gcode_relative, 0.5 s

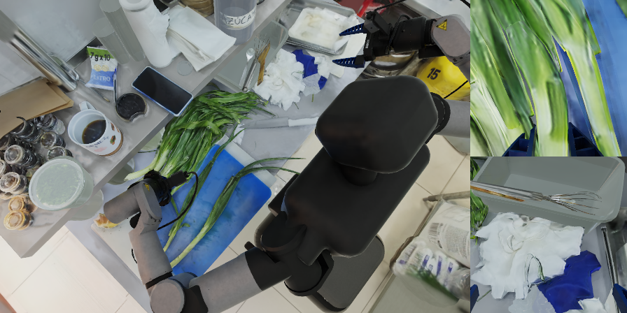R 245 -410 239, 75 32 -59, 40 -91 2, 102. L 416 307 44, 13 -31 -94, -92 31 -24, 23. Camera 126 262 1019, 17 -19 -97, -75 -66 0

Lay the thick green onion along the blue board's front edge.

T2 G91 G1 X0.7 Y-0.9 Z0.3 A0.0 B0.0 C0.0 S12.7
